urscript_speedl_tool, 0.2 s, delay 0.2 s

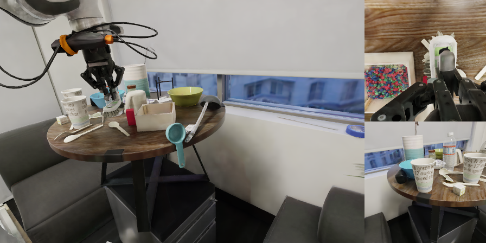R -242 133 578, 6 100 6, -100 6 4, 17. Camera 271, -3 38 92, 100 7 0

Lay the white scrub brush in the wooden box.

speedl(in_tool([-0.133, -0.095, 0.006, -0.04, 0.04, 0.91]), a=5)
rq_move(254)
